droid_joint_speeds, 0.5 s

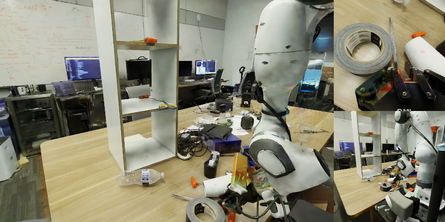R joints 11 21 -16 -161 155 136 -11, 377 -8 41, 65 19 -74, 48 -85 20, 20. Camera 86 453 536, 78 -56 -28, -59 -81 0

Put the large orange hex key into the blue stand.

[0.00, 0.08, 0.04, 0.06, 0.05, -0.02, 0.00, 0.76]
